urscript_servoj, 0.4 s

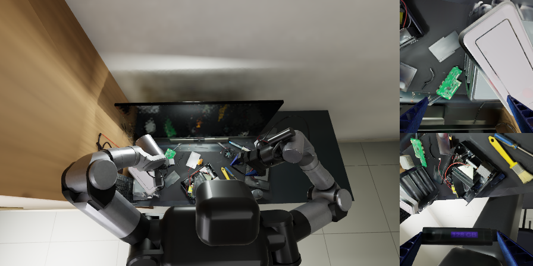R joints -32 -67 2 -124 -111 93 -13, 251 -151 318, -7 56 -82, -42 -77 -49, 93. L joints 30 157 26 -129 -61 -41 27, 283 246 236, -6 11 -99, -15 98 11, 103. Camera 67 40 1253, 37 -1 -93, -3 -100 0
servoj([-0.5620, -1.1681, 0.0388, -2.1637, -1.9451, 1.6295, -0.2183]) # right
rq_move(27) # right
servoj([0.5222, 2.7409, 0.4581, -2.2450, -1.0654, -0.7111, 0.4626]) # left
rq_move(2) # left

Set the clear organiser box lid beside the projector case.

rq_move(128) # right
servoj([0.2394, 2.7226, 0.0665, -2.3752, -0.9495, -0.5672, 0.3911]) # left
rq_move(0) # left
